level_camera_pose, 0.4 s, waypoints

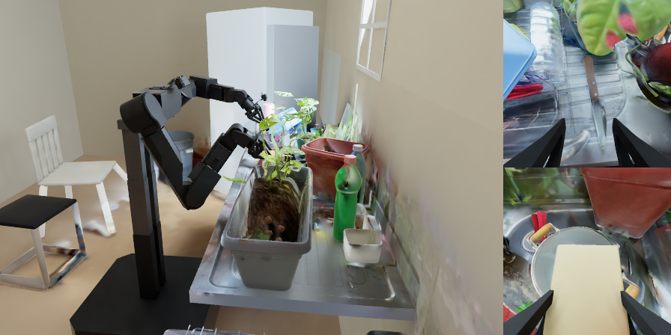R 77 480 1464, 82 57 1, -4 8 -100, 59. L 54 436 1888, 65 75 -13, -18 -1 -98, 48. Camera 608, 0 34 94, 100 0 0
R519620616582557501496508400059 L514609722565575487482499402048

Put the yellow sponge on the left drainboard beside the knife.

R509613641574554541541512410054
